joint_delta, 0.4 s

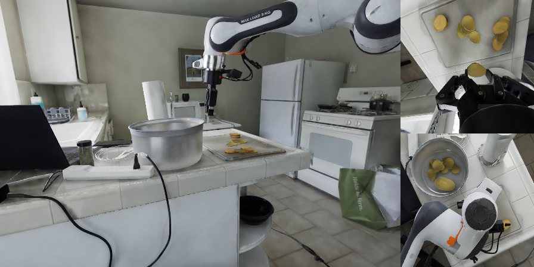R joints -4 39 12 -60 -7 105 -42, 769 50 151, 10 3 -99, -73 68 -5, 57. Camera 219 692 243, 67 -71 -21, -73 -68 -3

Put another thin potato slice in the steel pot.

R537502527524482507426490
